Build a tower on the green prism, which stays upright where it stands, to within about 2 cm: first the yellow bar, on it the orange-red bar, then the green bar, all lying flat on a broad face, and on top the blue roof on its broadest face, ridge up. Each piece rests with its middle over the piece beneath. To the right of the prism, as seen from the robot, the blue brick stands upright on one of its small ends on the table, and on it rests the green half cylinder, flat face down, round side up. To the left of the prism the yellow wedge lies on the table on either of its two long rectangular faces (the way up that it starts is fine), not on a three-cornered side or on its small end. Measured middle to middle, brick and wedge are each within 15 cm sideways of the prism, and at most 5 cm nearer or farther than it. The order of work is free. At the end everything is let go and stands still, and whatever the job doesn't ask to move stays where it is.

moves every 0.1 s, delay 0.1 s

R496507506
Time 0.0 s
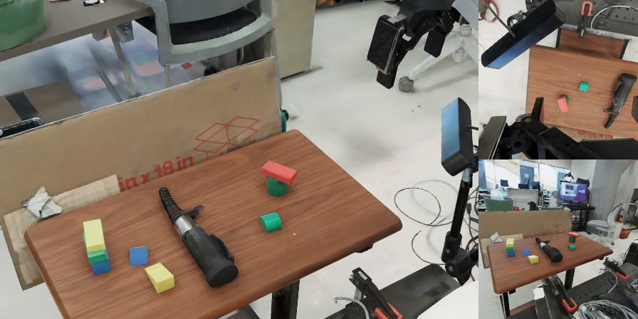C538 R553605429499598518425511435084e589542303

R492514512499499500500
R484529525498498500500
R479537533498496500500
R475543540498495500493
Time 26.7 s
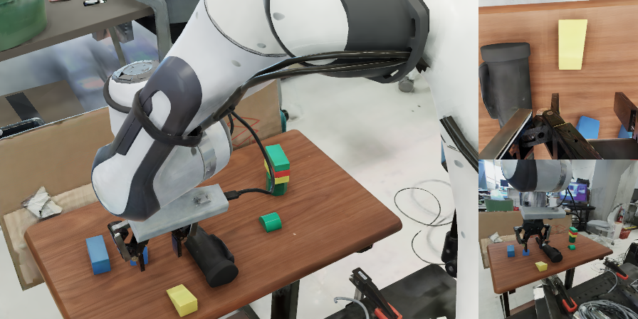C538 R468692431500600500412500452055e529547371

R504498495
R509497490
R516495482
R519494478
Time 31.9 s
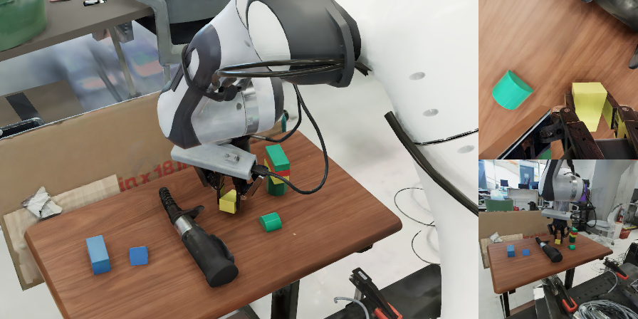C538 R496701474501600500407501537029e528561389

R499508501
R499505501500500501526
R498503501500500501526
R498500501500500501526
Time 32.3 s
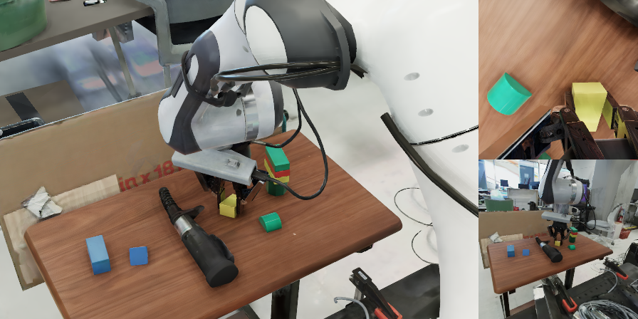C538 R496703475501600500407501537033e527562390

R499500500500500501518
R500491500500500501509
R500482500
R498470497500499500500
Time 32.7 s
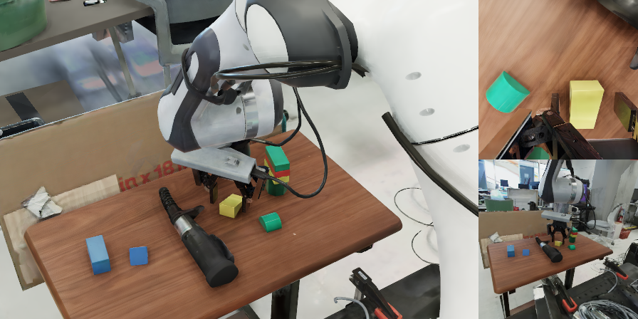C538 R496701475500600500407500537055e528561389

R495465494501498499500
R480473481506494497500
R468482471511490496500
R456495461518485496500
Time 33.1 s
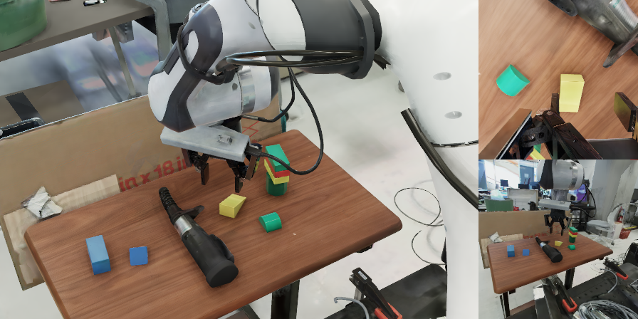C538 R490689471502600505405500530055e529554381

R455500460521481497500
R457504460523480498500
R456505461524480499500
R456506465524481501500
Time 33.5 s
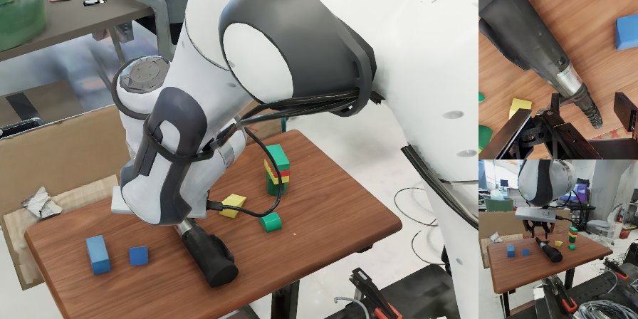C538 R470688454501594534400500502055e519551365

R472504479515488502500
R471504477516487503500
R468502478517484504500
R457507465520482506500
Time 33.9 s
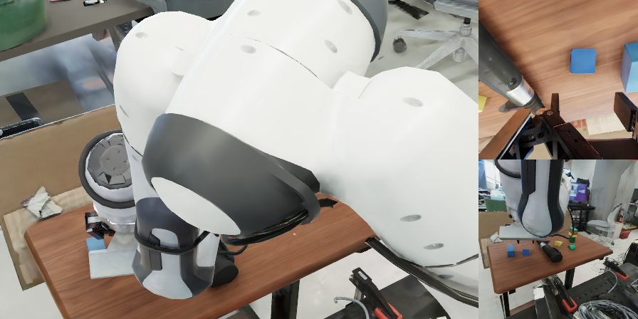C538 R455690444489583555402500480055e504561344

R472514472514489504500
R485508492508494503500
R495502502502497502500
R497499503
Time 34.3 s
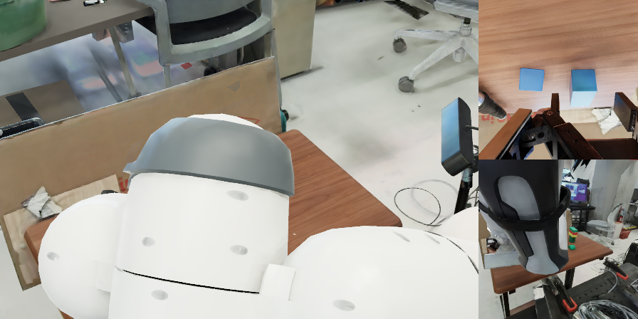C538 R444694434476571566406500466055e493579322

hold
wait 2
R497509507
R494516514
R492519518
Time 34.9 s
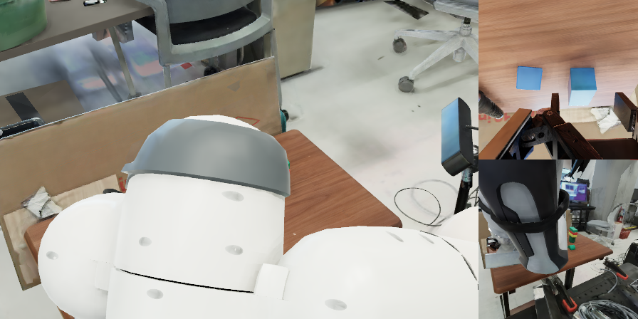C538 R443695436475571566406500465055e492581324

R493517517
R495510509500500500491
R496507506500500500491
R498504502500501500460
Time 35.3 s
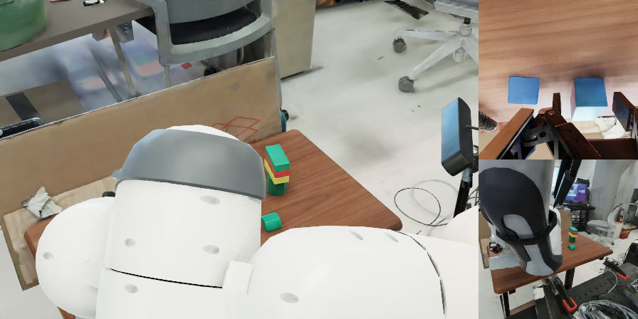C538 R441701441475571566406500465049e489587329

R500503502500501500460
R500501500500500500460
R500499500500500500467
R500490500500500500471
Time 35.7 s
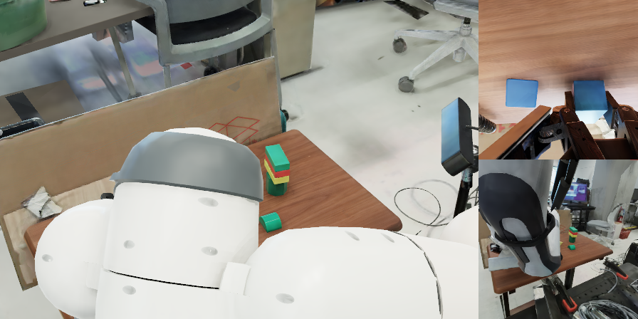C538 R441702442476571566406500465029e489587330

R500480500500500500471
R512468507498501499471
R524464513496503498490
R542465524492506497490
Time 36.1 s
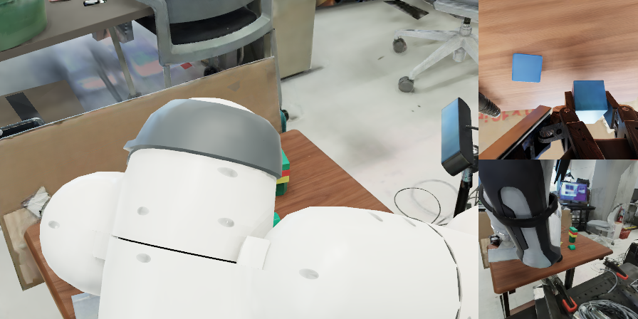C538 R443693444477572566406500467029e493578333

R550470528489509496490
R554476530483512495490
R552479530479514495490
R546482529478515496490
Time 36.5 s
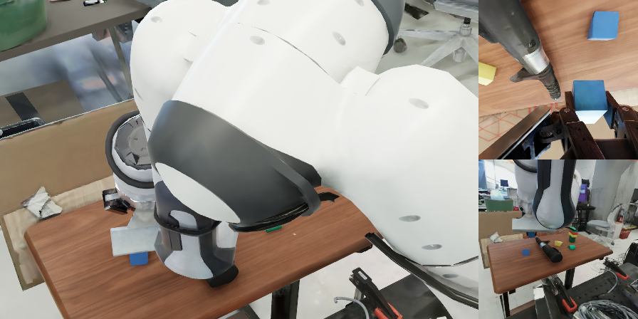C538 R465682455490584554402500483029e510555351

R529488520485510498490
R529492516481512499490
R540489520475518501490
R556475535470521502490
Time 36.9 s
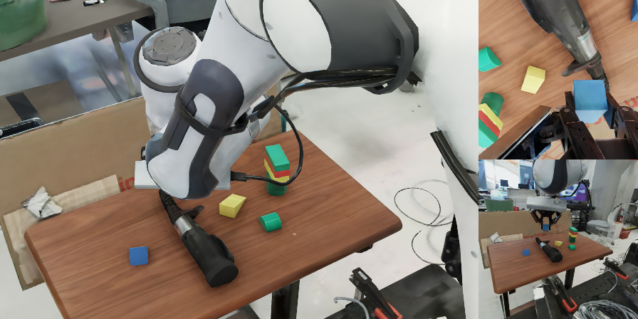C538 R481677463501596530400500504029e530545368

R555472536472520505490
R545483527472519506490
R545484531474519509490
R551478535474520511490
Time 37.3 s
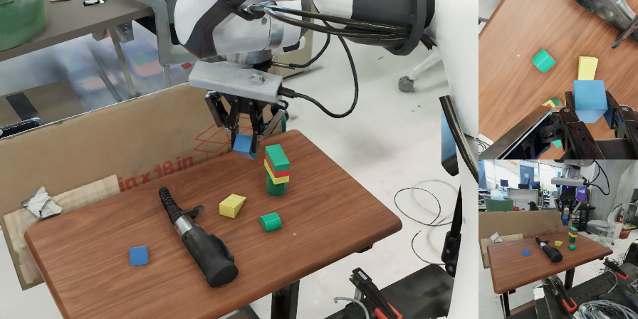C538 R505667476496599489406500535029e541548381

R550486534475520513490
R548497533476519514490
R538523529480517515490
R531537524483515514490
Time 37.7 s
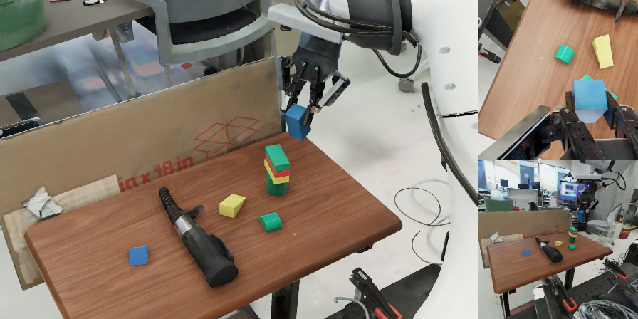C538 R528664488469587461422500562029e550563401

R515549515487512511490
R507550510490510510490
R500536505494506506490
R500523503497504504490
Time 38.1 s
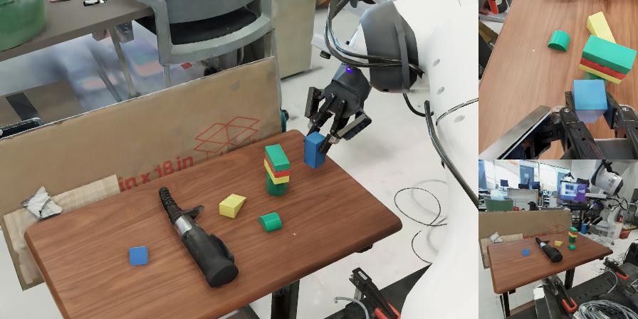C538 R535685493449573454434500575029e561585415

R498505503
hold
hold
hold
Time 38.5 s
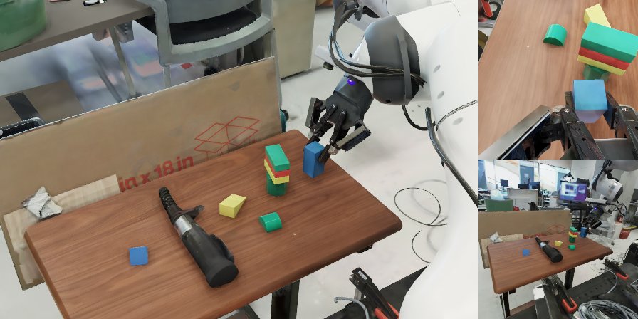C538 R535689494446571454435500576029e562590417

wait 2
R500507500
R500515500
R500520501
R500517502
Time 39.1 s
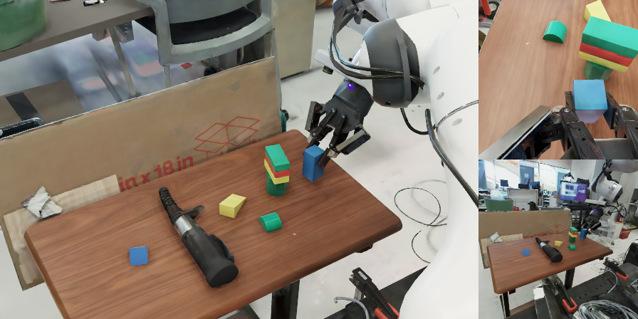C538 R535692494446571454436500576029e562591417

R500509502
R500506501
R500505501500500500526
R500503501500500500526
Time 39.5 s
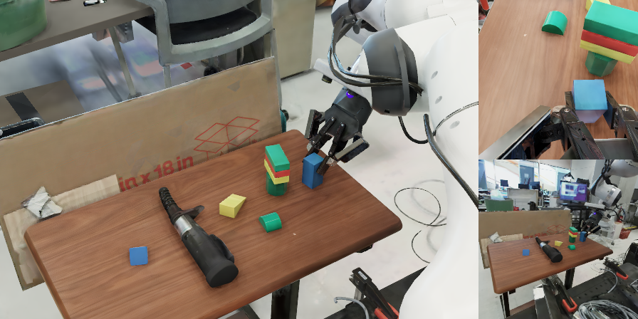C538 R535696494446571454435500576029e563594418

R500502501500500500526
R500500500500500500518
R500489501500500500509
R500480500
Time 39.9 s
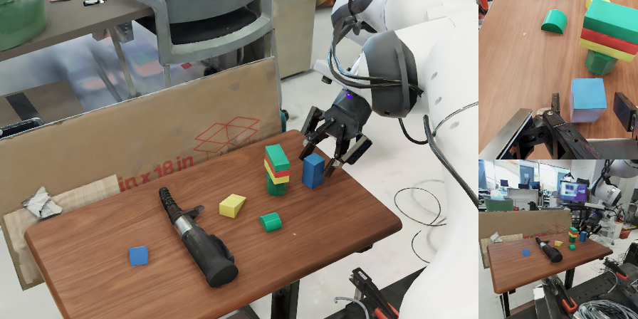C538 R535696494446571454435500576055e563594418

R499463499
R500455497
R487461488502496498500
R475473480504493496500
